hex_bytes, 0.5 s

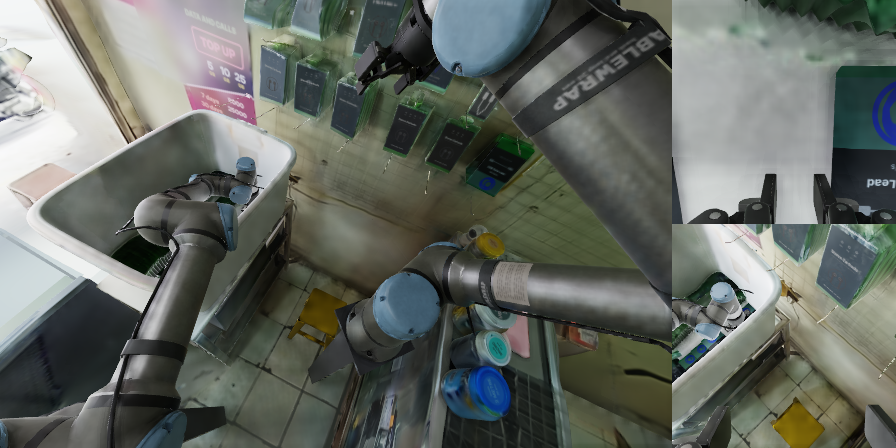R 129 227 515, -20 88 43, 92 2 40, 88. L -229 1026 772, 1 100 -1, 39 0 92, 28. Camera 663, 15 80 59, 98 -19 0

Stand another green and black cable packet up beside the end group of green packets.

8008008008008008000037FF7A77F8801819837AD7
